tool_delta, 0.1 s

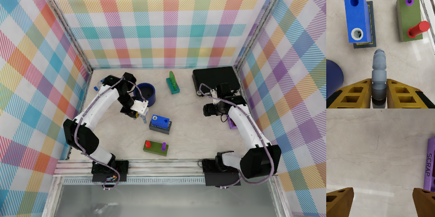R 269 798 443, -4 93 37, 99 -1 13, 69. L -145 757 405, 32 94 -10, -37 3 -93, 15. Camera 967, -1 87 50, 100 1 0

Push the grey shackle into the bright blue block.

R500500500500500500501 L531492491497501494485
